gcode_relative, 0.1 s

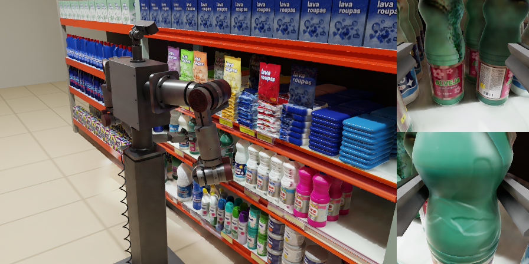R 401 -101 173, 88 46 -10, 46 -89 -1, 63. L 383 110 167, 98 -17 -9, -18 -98 0, 81. Camera -766 -1443 892, 55 76 -34, 81 -59 0

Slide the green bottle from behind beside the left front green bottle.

T1 G91 G1 X0.0 Y0.0 Z0.0 A0.0 B0.0 C0.0 S22.3
T2 G91 G1 X3.3 Y-16.2 Z-0.3 A0.1 B-0.1 C-0.8 S82.1
